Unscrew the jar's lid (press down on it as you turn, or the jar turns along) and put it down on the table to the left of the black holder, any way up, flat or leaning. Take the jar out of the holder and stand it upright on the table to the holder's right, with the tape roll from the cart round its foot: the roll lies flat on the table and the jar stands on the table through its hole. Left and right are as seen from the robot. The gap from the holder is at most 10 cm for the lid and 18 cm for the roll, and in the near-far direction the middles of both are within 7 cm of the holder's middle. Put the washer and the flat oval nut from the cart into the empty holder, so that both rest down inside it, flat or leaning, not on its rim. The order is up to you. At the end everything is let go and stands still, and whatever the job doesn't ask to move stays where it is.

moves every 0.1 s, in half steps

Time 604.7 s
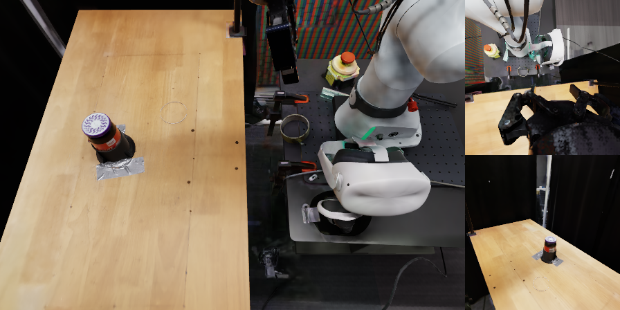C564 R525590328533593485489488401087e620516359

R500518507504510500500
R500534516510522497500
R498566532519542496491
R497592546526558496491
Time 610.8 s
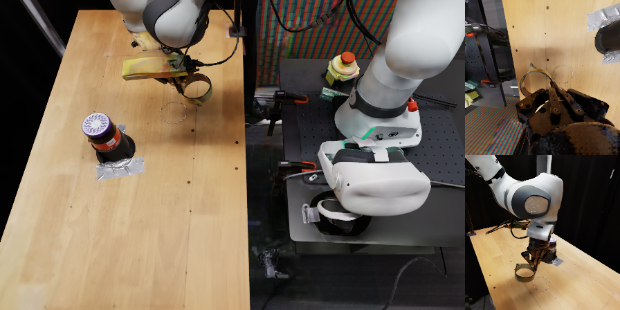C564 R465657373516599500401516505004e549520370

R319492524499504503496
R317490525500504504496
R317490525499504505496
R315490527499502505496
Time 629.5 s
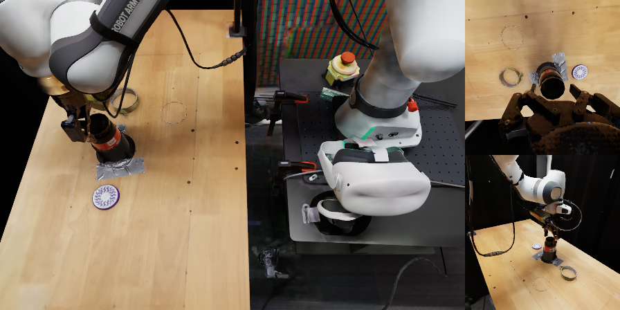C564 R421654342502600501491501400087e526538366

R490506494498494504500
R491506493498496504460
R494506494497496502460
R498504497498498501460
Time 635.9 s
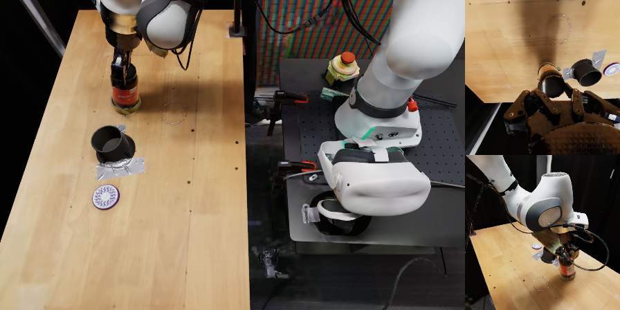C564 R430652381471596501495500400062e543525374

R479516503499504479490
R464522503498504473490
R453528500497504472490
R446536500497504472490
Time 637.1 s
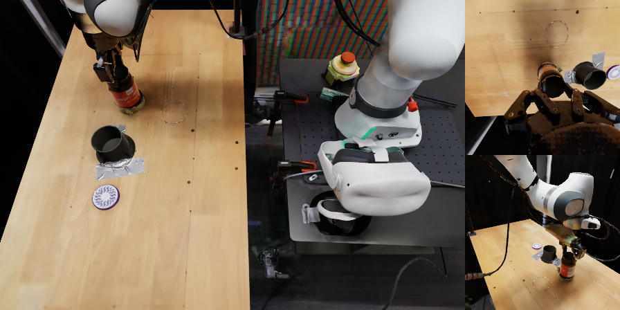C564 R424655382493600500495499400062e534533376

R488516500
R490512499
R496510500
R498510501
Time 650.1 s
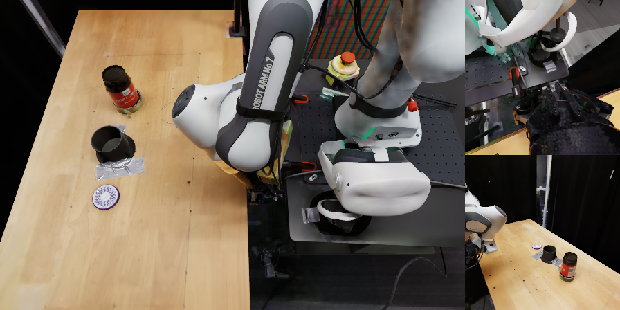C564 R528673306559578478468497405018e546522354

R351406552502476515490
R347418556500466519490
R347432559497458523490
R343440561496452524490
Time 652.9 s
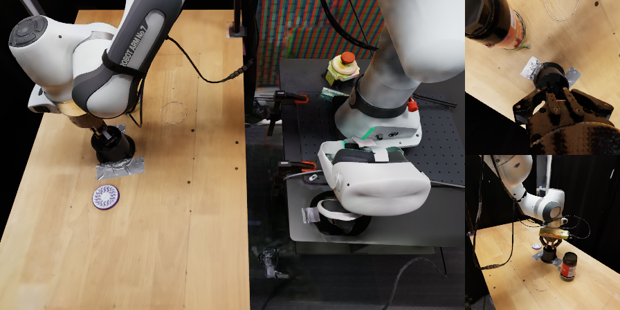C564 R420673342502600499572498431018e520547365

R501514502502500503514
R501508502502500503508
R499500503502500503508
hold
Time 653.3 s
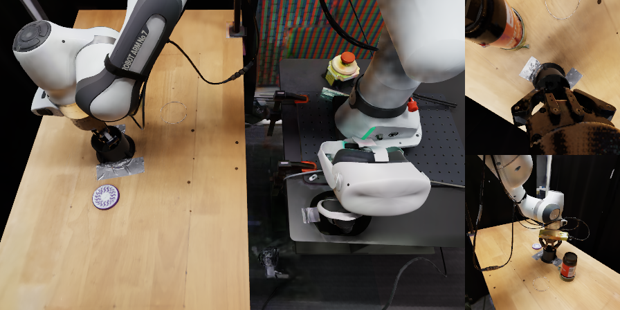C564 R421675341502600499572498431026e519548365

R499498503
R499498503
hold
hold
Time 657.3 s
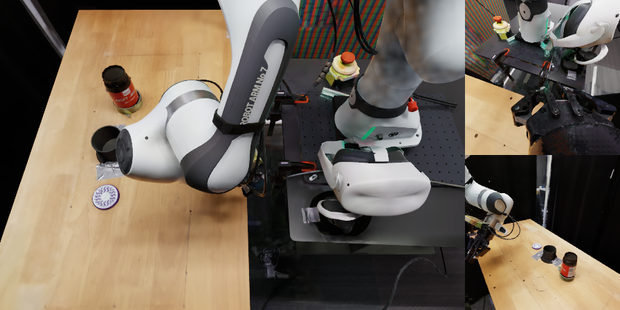C564 R523662317570568524532500405026e540526349

R618550487505512485500
R588550492500510493500
R561546494498508497500
R545542494496506498500
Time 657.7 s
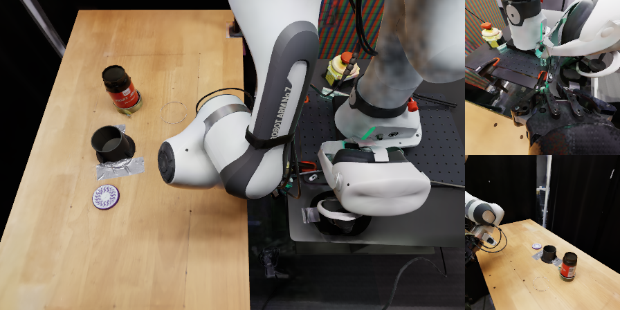C564 R539669319573564524530502405026e541526348

R526530489497506499500
R510520482497506499500
R499512479497506499500
R493508476
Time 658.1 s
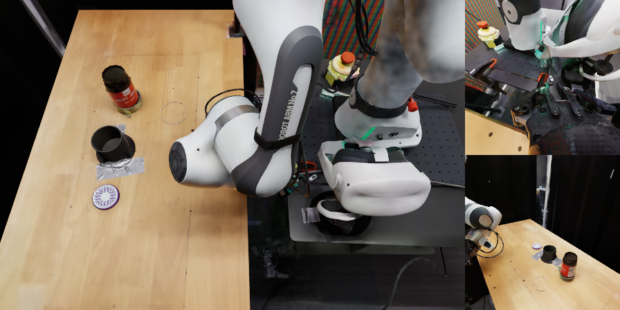C564 R542671320573564524530502405026e540526348

R493506476
R493506476
R494506478
R492504484
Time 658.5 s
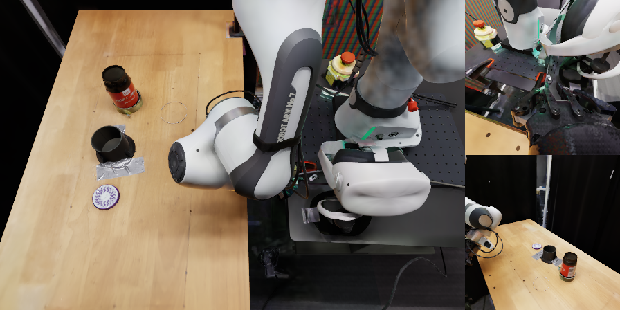C564 R541671318573564522528501404026e540526347

R494504490
R497502495
hold
hold
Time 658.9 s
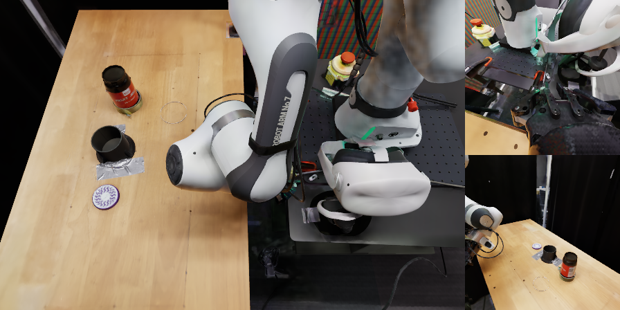C564 R541672317574564521527501404026e539527347

hold
R501496502
R501496502
R501496502
R501496502
R501496502
R501496502
R501496502
R521502508496498498491
R540508513495498499492
R556518516495498499492
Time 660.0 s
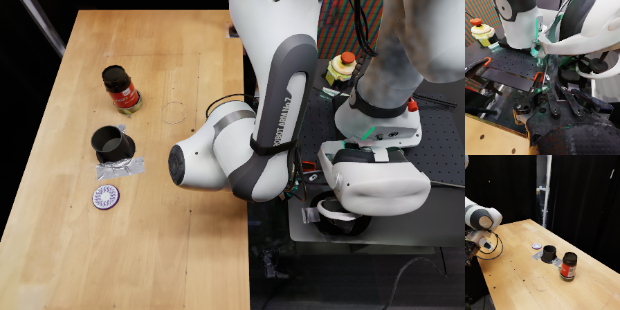C564 R543673318575563521528499404017e539527347

R561528517
R555530514
R548532511
R539530507
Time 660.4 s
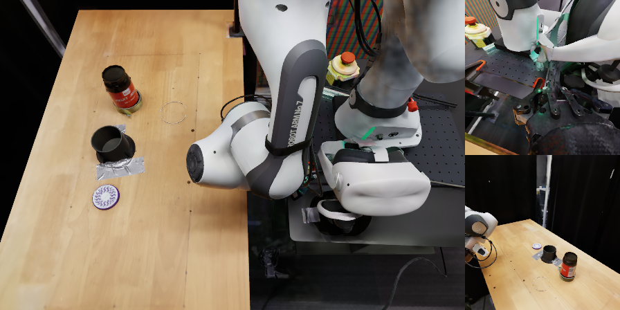C564 R551676320575563521528498404016e539527347

R534530506
R524524502
R515518498
R510514497
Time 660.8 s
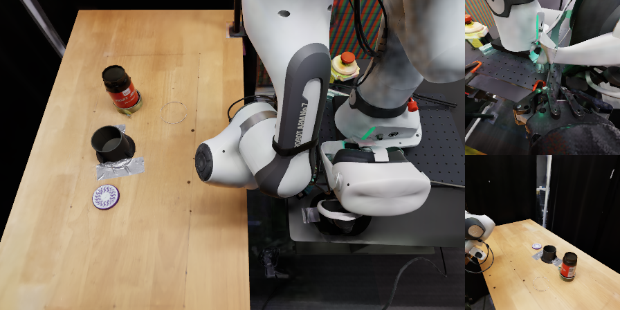C564 R553678321575563521528498404016e538528347

R506510494
R506510494
R507510496
R507508496
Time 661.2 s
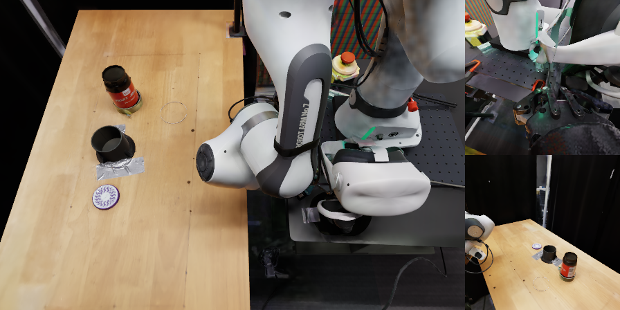C564 R554679321574564520528497404016e538528346

R506506499
R502504499
hold
hold
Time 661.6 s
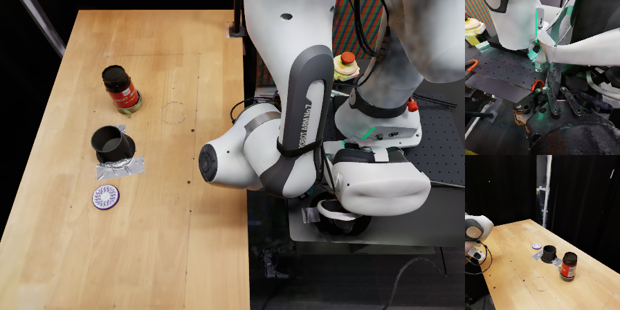C564 R554680320574564520529497404016e538528346

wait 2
R499504505
R499506510
R499508510
R499508510
R497508511
R497508511
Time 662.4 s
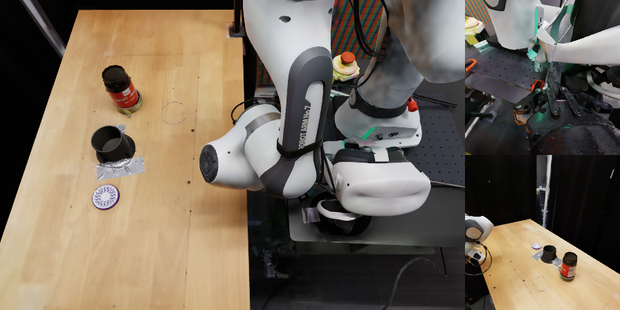C564 R555680320574564520528497404016e538528346

R496508512
R496508512
R496508512
R496510512
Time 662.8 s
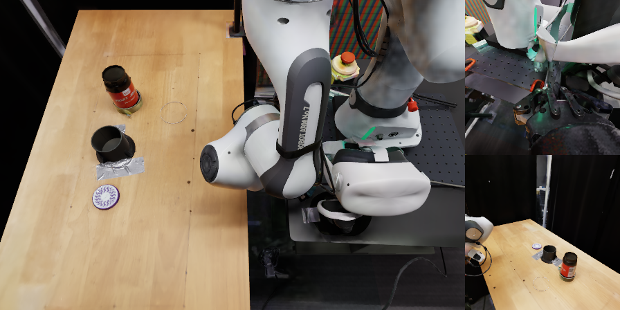C564 R555681320574564519528497404016e537529346

R496510512
R494510513
R493510511
R491510512
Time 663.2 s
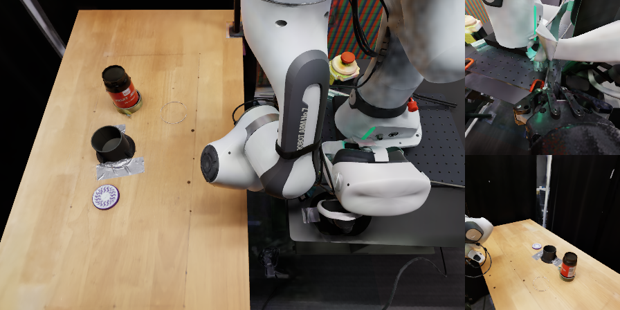C564 R555682320574564519528496404016e536529346

R490508511
R490508511
R490508511
R490508511
R490508511
R490508511
R492506507
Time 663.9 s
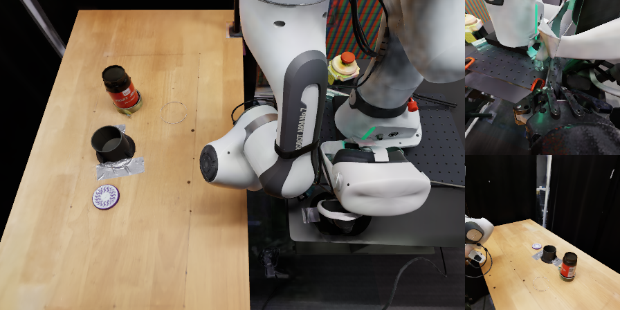C564 R555682321574564519528497404016e536530346

R495504508
R495504508
R495504508
R495504508
R495504508
R495504508
R495504508
R495504508
R495504508
R498504504
R500504500
R501504497
R503504493
R504502491
R506502487
R506502487
R506502487
R506502487
R506502487
R504502488
R506502490
R506502490
R506502490
R506502490
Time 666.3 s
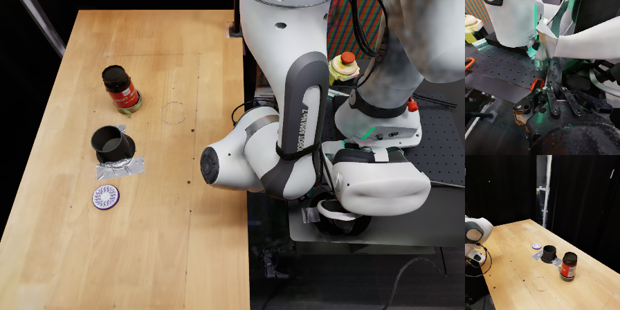C564 R555682320574564520528498404016e536530346

R506502490
R506502490
R506502490
R504502491
R504502491
R504502491
R504502491
R504502491
R504502491
R504502491
R504502491
R504500491
R504500491
R504500491
R504498491
R504498491
R504496491
R504492491
R503490493499502498507
R503486493496502498507
R502488496496502498506
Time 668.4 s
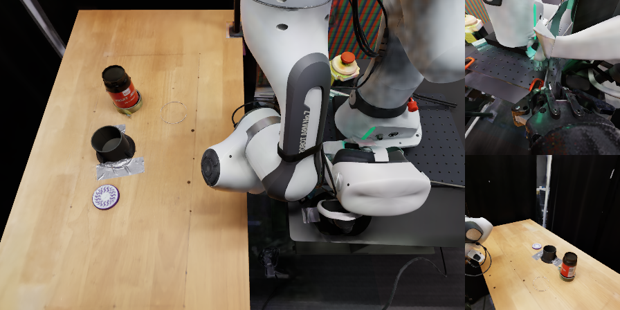C564 R555682320574564521529498404024e536530346

R502488499
R502488499
R502488499
R502488499
R502488499
R502488499
R503488501
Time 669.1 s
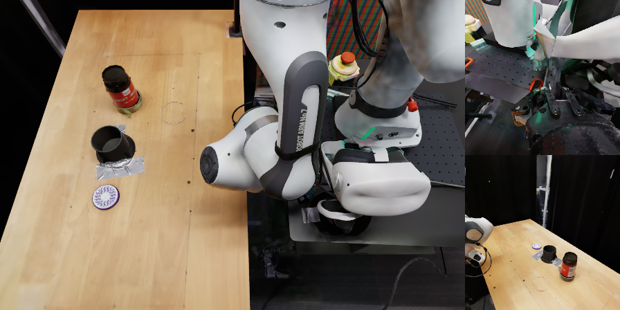C564 R555682320574564519527496404024e536530346

R503490501
R504490502
R502490503
R500492504
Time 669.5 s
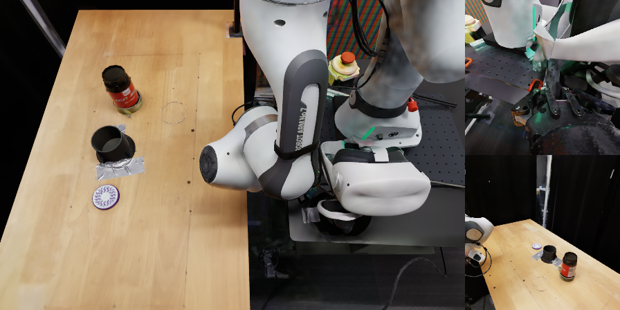C564 R555681319575564518528495404024e536529347

R500496504
R502498503
hold
hold
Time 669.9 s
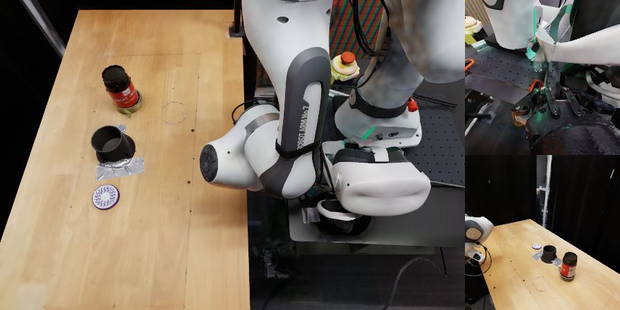C564 R555680320575564519528496404024e537529347

hold
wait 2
R499502498499506503500
R500504496498510508500
R500506496499514510500
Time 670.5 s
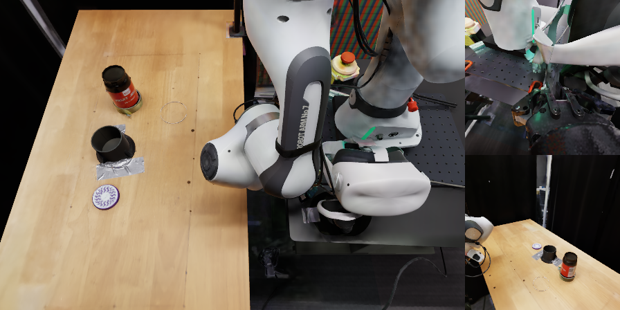C564 R556680319575564517525496403024e538528347

R498508497498516513500
R499510498497512511500
R497512499498508508500
R497512499499504505500
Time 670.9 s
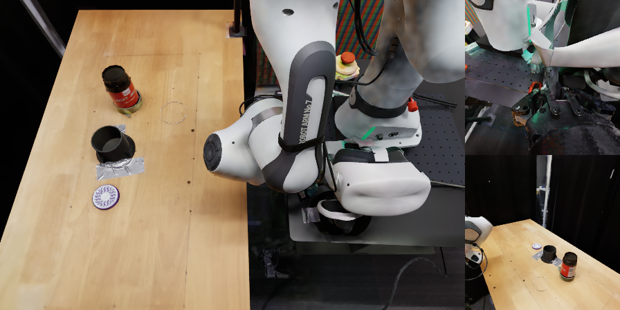C564 R556680319574566513520496402024e539527347

R496514498
R495514496
R495516496
R496516498
R496516498
R497516495
R498516492
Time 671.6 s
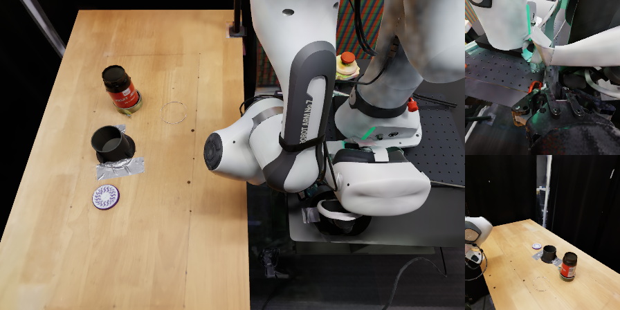C564 R556681319573567512520496402024e539527347

R499514491
R502514487
R502512485
R504512484
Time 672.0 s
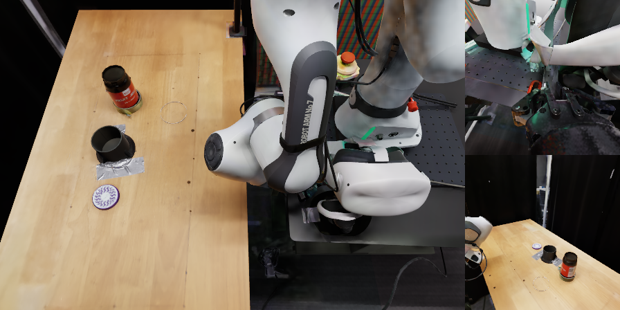C564 R556681319573567512520496402024e539527347

R502512485
R502514487
R501514490
R501514490
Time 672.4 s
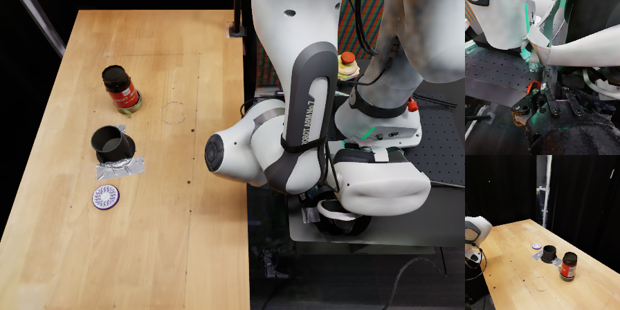C564 R556681318573568512521496402024e539527347

R501514490
R502512492
R500508493
R500508493
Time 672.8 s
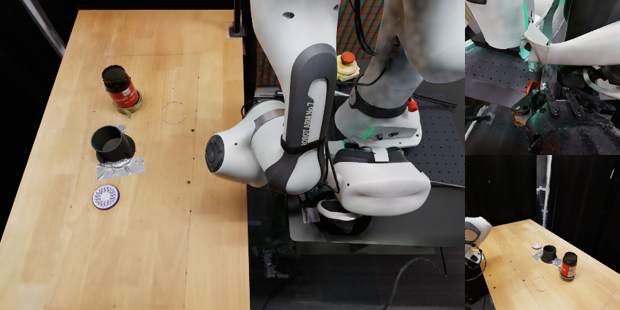C564 R556682318573567512520496402024e539527347

R500508493
R499508494
R499508494
R499508494
R499508494
R499508494
R499508494
R499508494
R499508494
R498502497
R499496498
R497494499
R498490501
R495490508499500503500
R494490513499500505500
R492492519498500508500
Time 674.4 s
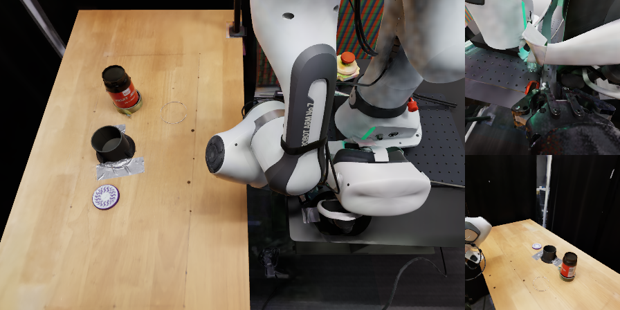C564 R556682317573568512519496402024e539527347

R492492521498500508500
R493494523498500508500
R494494522499498505500
R496492521
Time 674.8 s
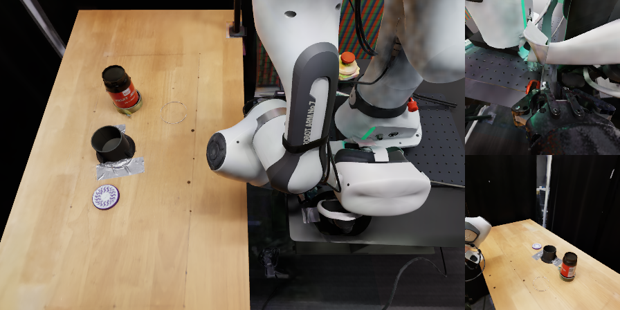C564 R556682318572569511519496402024e539527347

R495494519
R495496519
R495498519
R495500519
R495502519
R495504519
R495504519
R495506519
R495508519
R495508519
R495508519
R495508519
R495508519
R495508519
R495508519
R495508519
R495508519
R495508519
R495508519
R495508519
R495508519
R495508519
R497502511
R498494504500498500500
R498488504
R498480501
R498478504
R497476507501496497500
R494478513501492497500
R492480519502490496500
R493482523501486495500
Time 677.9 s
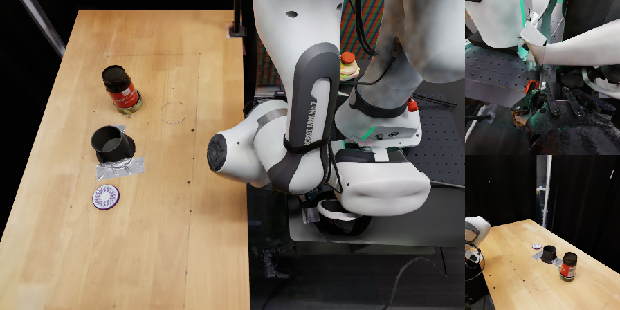C564 R556682317572569511519496402024e539527347

R492484526503482493500
R493488523503484493500
R492492519503486493500
R494492517501490495500
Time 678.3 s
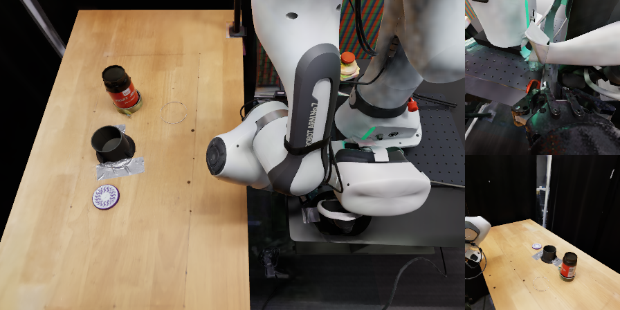C564 R556682318572568514523496403024e539527347

R494490517501490495500
R492488519502492496500
R492488519502492496500
R492488519502492496500
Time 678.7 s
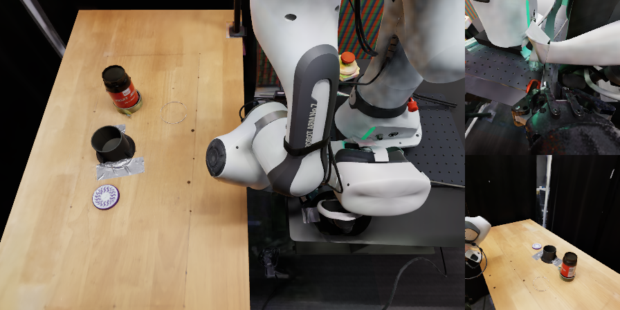C564 R556682318572568515524496403024e539527347

R491490517502494496500
R494492513
R497494507
R500496504
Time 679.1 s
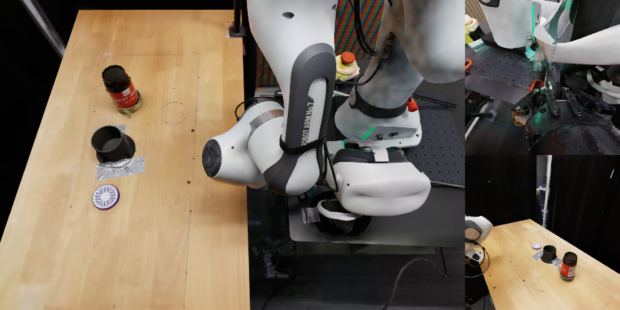C564 R555681320573566517526497403024e539527347

hold
hold
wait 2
R504498502
R507498503497500499500
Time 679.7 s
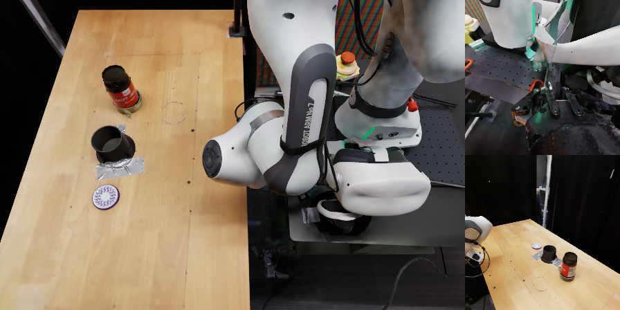C564 R555681320573566517526496404024e539527347

R507500503
R507500503
R505502501
R505504501
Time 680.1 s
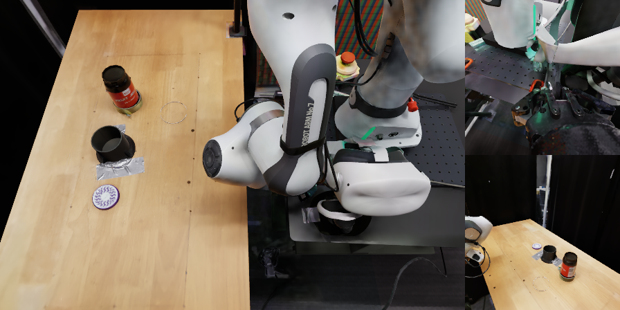C564 R555681320573566517527496404024e539527347

R505506501
R505506501
R505508501
R505510501
R505512501
R506514499
R506514499
R505516497
R505516497
R505516497
R505516497
R502514496
R502514496
R502514496
R502514496
R502514496
R502514496
R502514496
R502514496
R502514496
R502514496
R500506496
R499500494
R496498493
R496496493
R496496493
R496498493
R496500493
R496502493
R496504493
R496506493
R496508493
R496510493
R498510492
R500510493
R500510493
R503512493
R505512492
R505512492
R505512492
R505512492
R505512492
R505512492
R505512492
R505512492
R505512492
R505512492
R505512492
R505512492
R505512492
R505512492
R505512492
R504510495498502501494
R502510499498500501494
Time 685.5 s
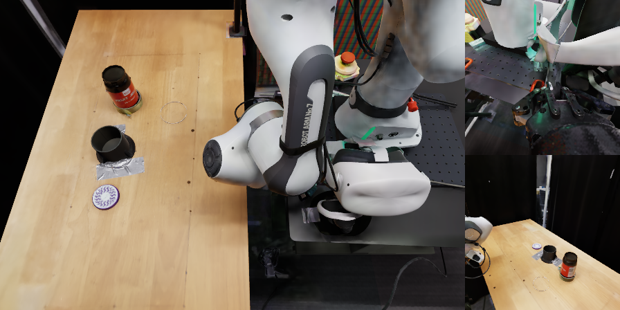C564 R555682320573566517527495404020e538528347

R502510499498500501495
R500506500
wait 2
R498504501
R498504501
R498504501
R498504501
R498504501
R498504501
R498504501
R498504501
R498504501
R498504501
R498504501
R498504501
R498504501
R498504501
R498504501
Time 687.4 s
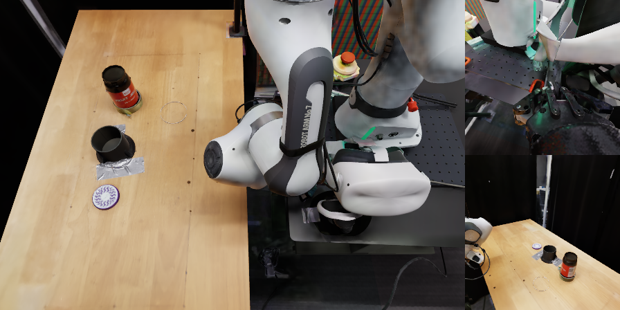C564 R556682320573566517527495404018e537528347

R498504501500500500482
R499504503500500500482
R499504503500502500485
R500504500500502500490
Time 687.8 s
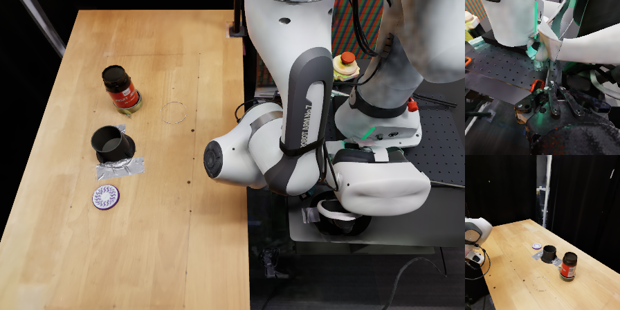C564 R556682321573566518527495404010e537528347

R500504500500502500490
R500504500500502500490
R500504500
R500504500
R500504500
R500504500
R500504500
R500504500
R500504500
R500504500
R500504500
R500504500
R500504500
R500504500
R500504500
R500498500
R501492497
R499482498
R496474498
R495464499
R492456498
R493456497
R496458498
